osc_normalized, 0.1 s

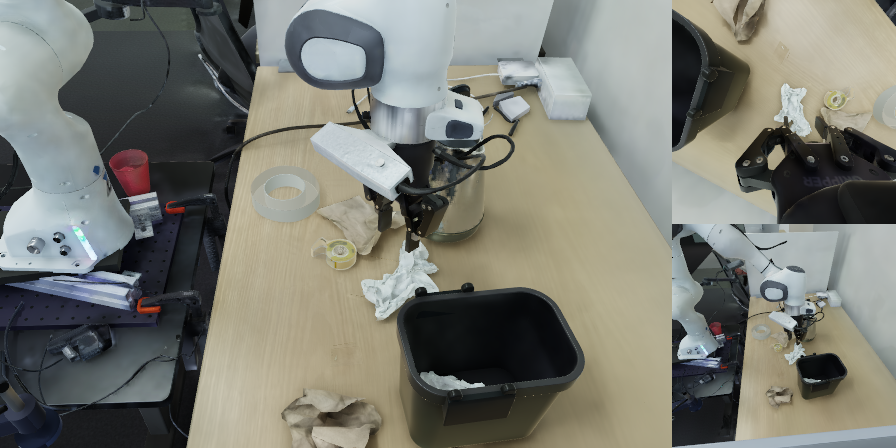R 484 -239 121, -1 -8 -100, -50 87 -7, 52. Camera 311 -756 656, 12 71 -69, 99 -16 0

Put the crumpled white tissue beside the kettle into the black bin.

[0.006, -0.009, -0.044, -0.006, 0.045, 0.003, -0.92]
